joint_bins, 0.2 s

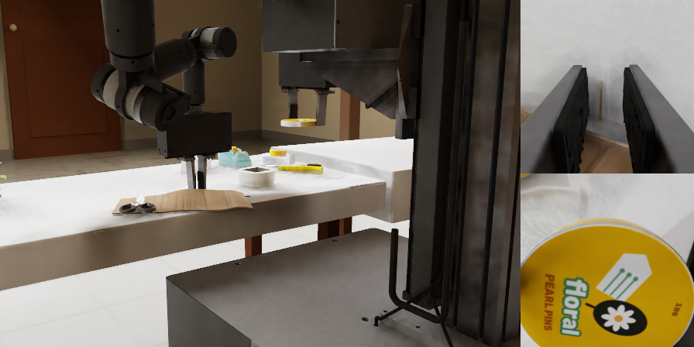R joints 154 -97 35 87 57 -122 -20, 355 -171 150, 1 0 -100, -100 -10 -1, 85. L joints -119 -103 153 -83 -21 106 -70, 368 121 18, 0 0 -100, 4 -100 0, 15. Camera -644 644 265, 81 -55 -19, -56 -83 0

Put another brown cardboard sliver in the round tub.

128 128 128 128 128 128 128 220 129 128 128 126 128 129 127 43
